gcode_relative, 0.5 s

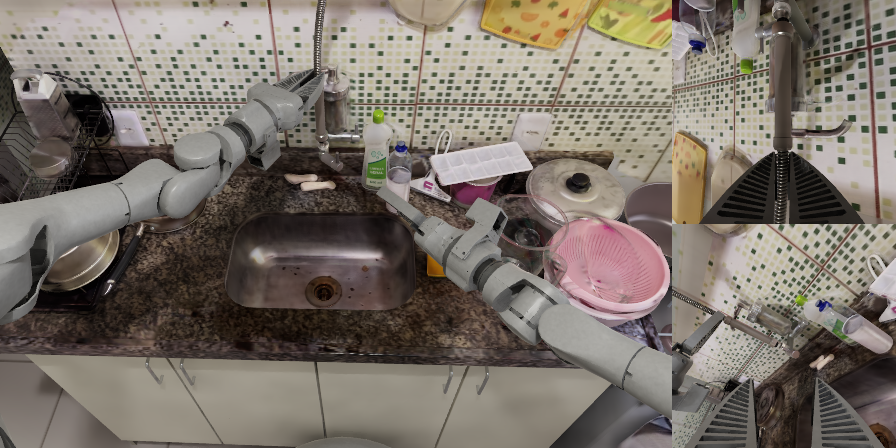R 642 -96 261, 79 56 -24, 12 -53 -84, 68. L 847 57 393, 87 -47 -15, 48 88 1, 14. Camera -15 -29 1030, 62 4 -79, 3 -100 -3

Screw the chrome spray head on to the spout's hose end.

T1 G91 G1 X0.0 Y0.0 Z0.0 A0.0 B0.0 C0.0 S69.5
T2 G91 G1 X1.5 Y-1.3 Z-18.9 A-0.1 B0.9 C-0.1 S0.0
